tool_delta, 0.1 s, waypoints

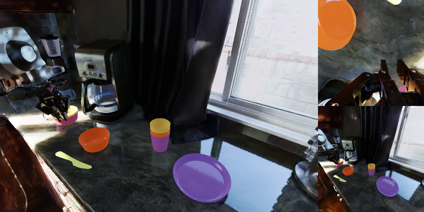R -396 378 593, 22 98 3, -97 22 -8, 22. Camera 480, 0 47 88, 100 -1 0

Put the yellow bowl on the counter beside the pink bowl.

R454540495499502500501
